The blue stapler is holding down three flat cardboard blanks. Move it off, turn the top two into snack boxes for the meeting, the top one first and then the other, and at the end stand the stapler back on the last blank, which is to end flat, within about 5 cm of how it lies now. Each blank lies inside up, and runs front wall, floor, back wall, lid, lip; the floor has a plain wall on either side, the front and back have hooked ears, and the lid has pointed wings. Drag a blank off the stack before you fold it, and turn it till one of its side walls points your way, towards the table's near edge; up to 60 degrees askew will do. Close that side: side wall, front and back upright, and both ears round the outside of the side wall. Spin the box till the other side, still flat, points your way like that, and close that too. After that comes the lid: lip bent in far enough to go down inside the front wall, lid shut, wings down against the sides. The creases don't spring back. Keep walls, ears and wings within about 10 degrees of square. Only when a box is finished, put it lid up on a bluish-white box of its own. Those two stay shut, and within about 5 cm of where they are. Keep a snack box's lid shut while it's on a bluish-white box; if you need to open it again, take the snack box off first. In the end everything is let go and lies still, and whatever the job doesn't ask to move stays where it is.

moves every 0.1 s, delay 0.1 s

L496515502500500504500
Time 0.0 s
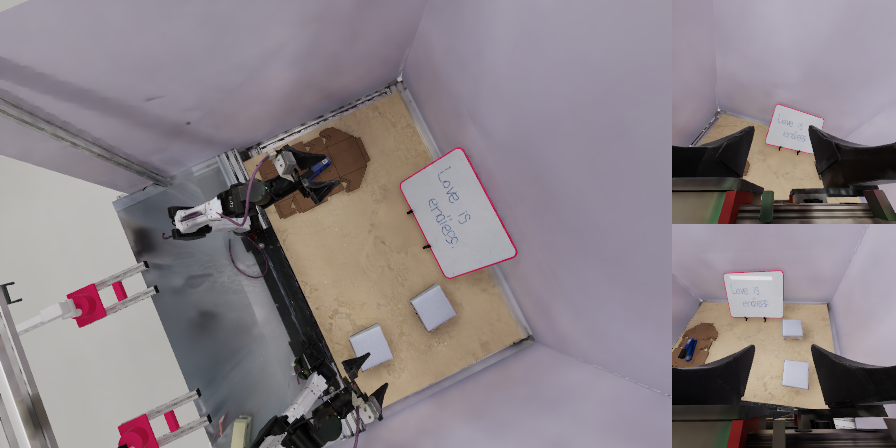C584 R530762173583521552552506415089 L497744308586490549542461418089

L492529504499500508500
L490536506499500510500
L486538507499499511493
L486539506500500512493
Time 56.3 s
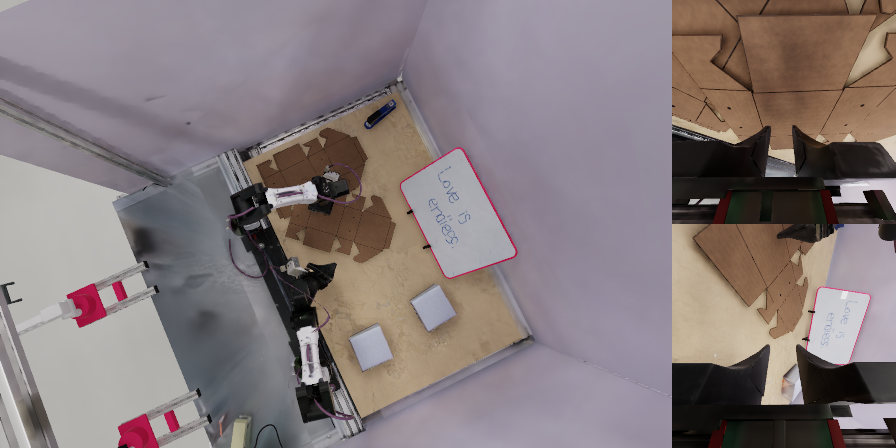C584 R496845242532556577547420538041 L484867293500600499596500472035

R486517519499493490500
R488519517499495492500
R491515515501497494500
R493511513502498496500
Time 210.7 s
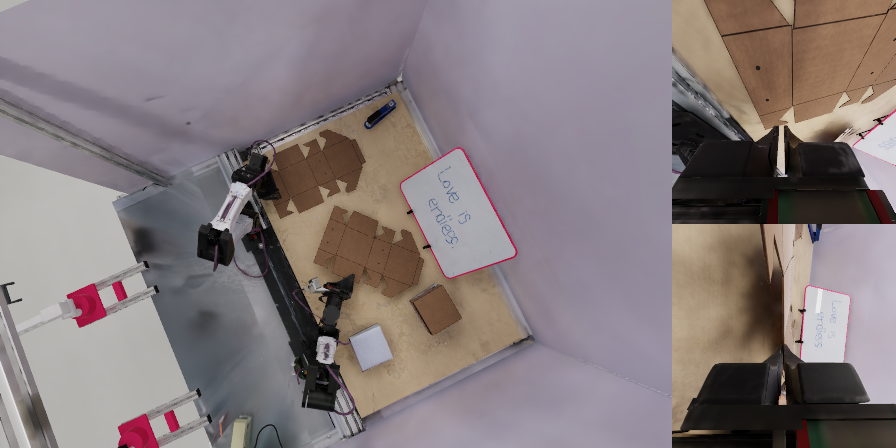C584 R515857233524534591532409526002 L445863306530595505590471532011

R498514494496499502499 L538482484496507487505
R498514495496499502499 L541483485496508485505
R498513495496500502499 L538484489497507486500
R499510497497500502499 L541485488497509484505
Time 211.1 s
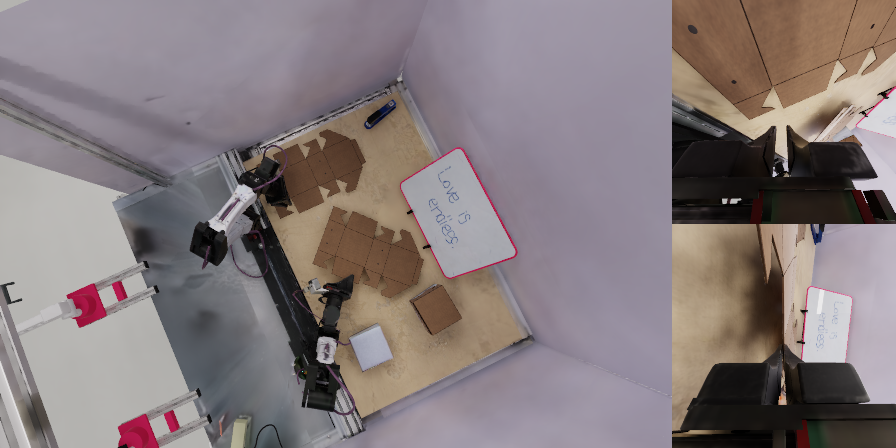C584 R515858233522536591533410528002 L455860299540592495590462521018

R499507498 L543486487496510483500
R500505498 L537488490497508486500
R500503499 L540488487496510484500
R500502499 L542489485495512483500
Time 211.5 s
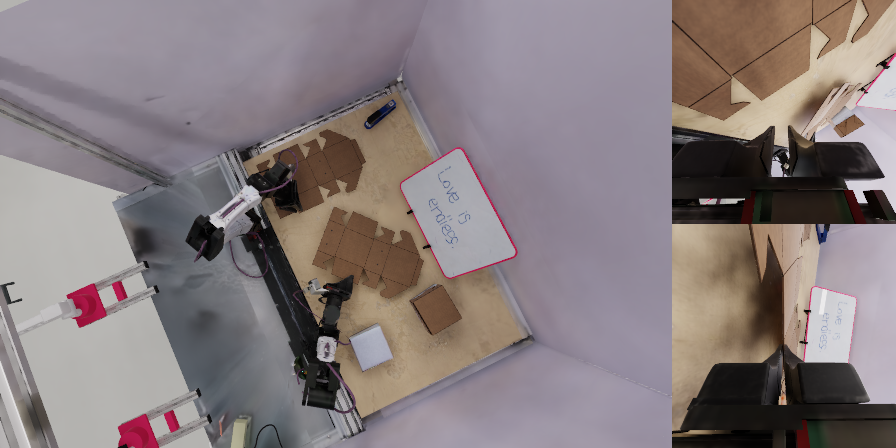C584 R514860232522538590533410530002 L466858294550586487587451510022

L534491489495509486500
L535491487494511485509
L536490488494512483509
L530491491496510486506
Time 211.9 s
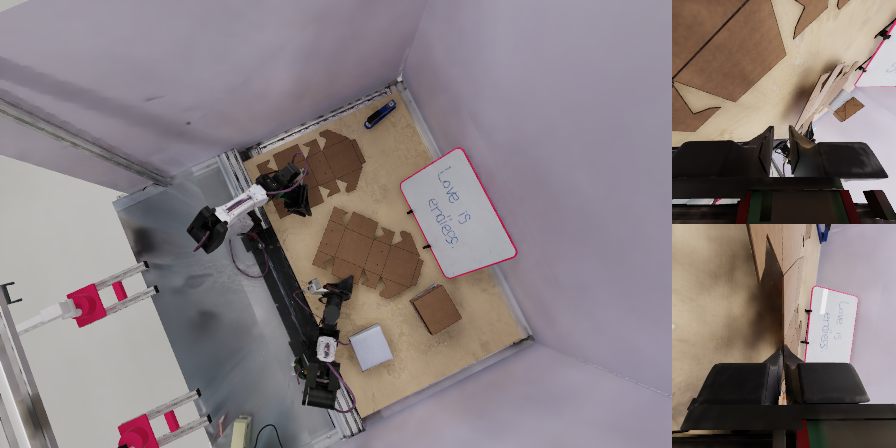C584 R514860232522538590534411530002 L474857289557578476581442502027

L529492490495512484500
L528491492494514482500
L523492495495511485500
L520497495495513485500
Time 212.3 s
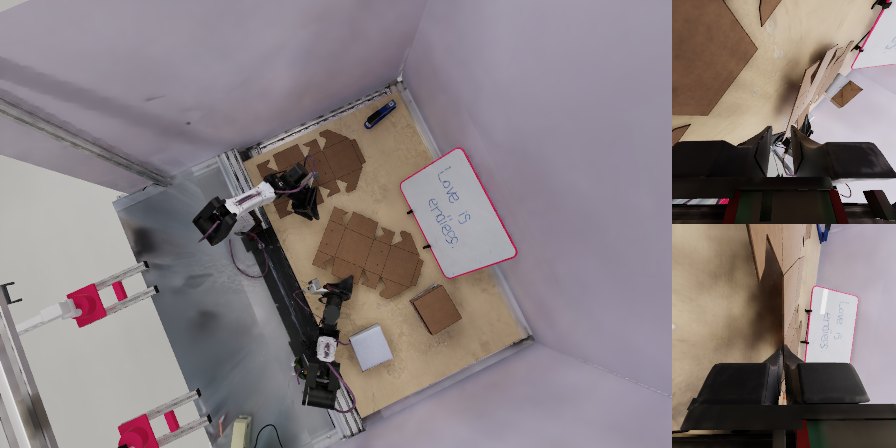C584 R514860232522538590534411530002 L481857286562570464575433498031

L518497497496514484500
L518500498496514484500
L515498500497511487500
L515494502499509486500
